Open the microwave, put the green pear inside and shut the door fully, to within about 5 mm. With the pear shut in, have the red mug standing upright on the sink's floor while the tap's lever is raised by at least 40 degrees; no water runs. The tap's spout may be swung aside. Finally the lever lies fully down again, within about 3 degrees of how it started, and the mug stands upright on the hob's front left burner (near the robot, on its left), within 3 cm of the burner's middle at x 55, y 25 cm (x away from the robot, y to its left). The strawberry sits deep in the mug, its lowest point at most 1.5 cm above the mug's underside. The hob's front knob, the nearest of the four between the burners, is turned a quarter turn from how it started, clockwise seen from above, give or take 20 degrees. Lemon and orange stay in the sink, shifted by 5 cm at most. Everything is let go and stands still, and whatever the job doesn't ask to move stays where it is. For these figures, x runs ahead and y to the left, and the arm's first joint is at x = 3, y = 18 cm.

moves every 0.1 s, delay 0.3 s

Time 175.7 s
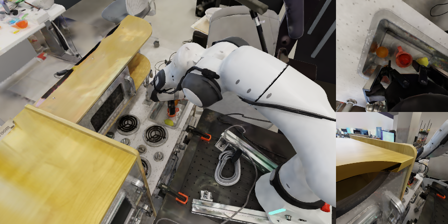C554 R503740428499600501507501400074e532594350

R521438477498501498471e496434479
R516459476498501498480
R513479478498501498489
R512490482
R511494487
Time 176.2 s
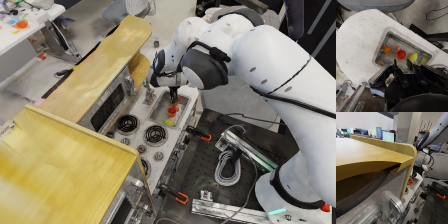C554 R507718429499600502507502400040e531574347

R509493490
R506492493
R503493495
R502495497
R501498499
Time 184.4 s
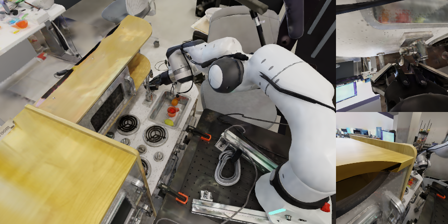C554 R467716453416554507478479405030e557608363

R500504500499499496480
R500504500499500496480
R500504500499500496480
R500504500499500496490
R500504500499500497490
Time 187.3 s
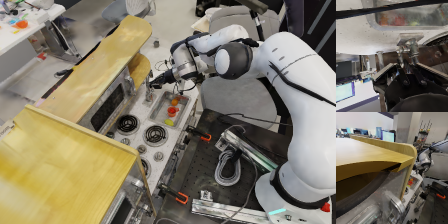C554 R473711450416555505481480404021e560598366

R529500489497502496490
R527500490497502496490
R525500490497502496490
R523500491497503496490
R522501491497503496490
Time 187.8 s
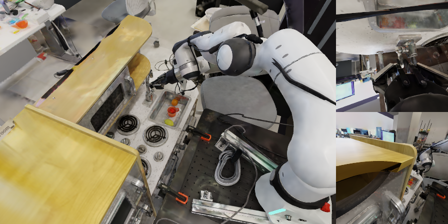C554 R475711450416555505481481404022e561595367

R521501492496503496490
R521501492496502496490
R521501492496502496490
R521501492497502496490
R513502495497502496490
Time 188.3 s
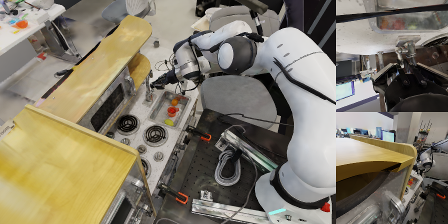C554 R476711449416555506481481404022e562595367

R505503498497502496490
R497504501497502496490
R489506504497502496490
R482509507497502496490
R475512510497502497490
R474517510498502497490
R475522510499502498490
R481521508
R486520506
R491515503
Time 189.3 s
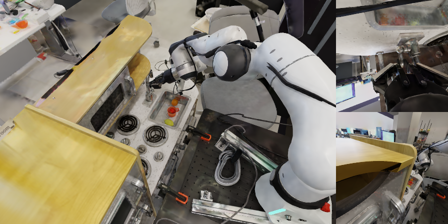C554 R472712451417556505480479404021e559599366

R495510502
R500500500500500500490
hold
R501500499
R501500499
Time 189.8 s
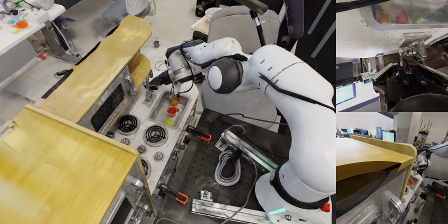C554 R467716453417555506479478405020e556609363

R501500499500500500514
R501500499500500500511
R501500499500500500511
R501500499
R501500499
R501500499
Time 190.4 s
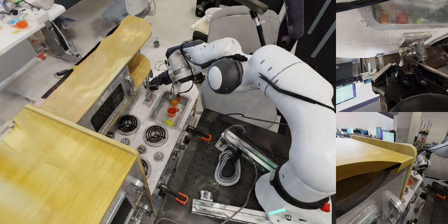C554 R467716453417555506479478405030e556609363

R501500499
R501500499
R500500499
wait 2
R510493499500500499500
R520486499500500498500
R535475499499501497515
R545464499499501497515
R551456496499501497538
R553452491499500497528
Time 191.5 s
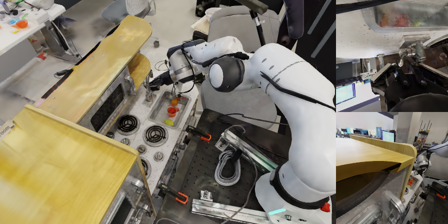C554 R470716452417555506480479404033e558606364

R538462487498500498525
R523474485498499499518
R510485485498499499509
R502493487
R500496491
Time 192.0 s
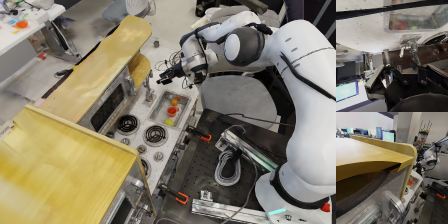C554 R486704455418557507478480405067e566588369

R501496495
R501495498
R501495500
R501497501
R502500501
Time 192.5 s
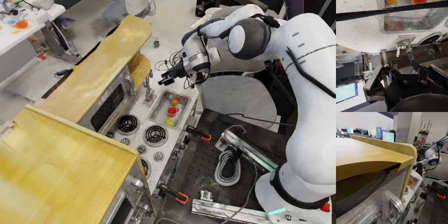C554 R487702451418557506478478405072e567582369

R501502501
R500503501
R499502500
R498502501
R499501501
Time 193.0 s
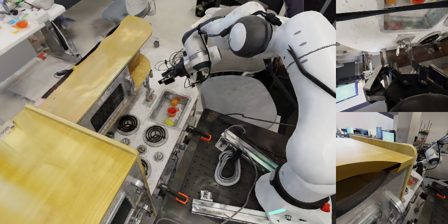C554 R488701451418557506478479405072e567581369

hold
R500501502
R500501502
R499500502
R499500502
R499500502
R499500502
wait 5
R500502499e500502500
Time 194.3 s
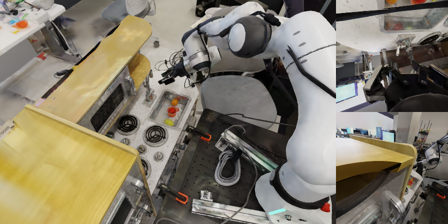C554 R488701451419558506478479405072e567581368

R500504497499499499500e500502500
R502507493498498497500e500501500
R504509488497496495500e500500500
R506513483496494492500e500499500
R509515479495492489500e501498500
R512517475494491487500e501496500
R514518473494490485500e502494500
R517519471494490483500e502493500
R519520471495490481500e502492500
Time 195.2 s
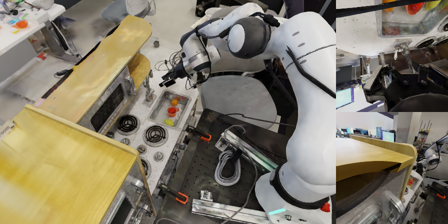C554 R489704447422563499482476404072e567581368

R521519471496490480500e503490500
R522517472497490480500e503489500
R523514474499490480500e504487500
R524512476500490479500e505486500
R524509478502490479500e505485500
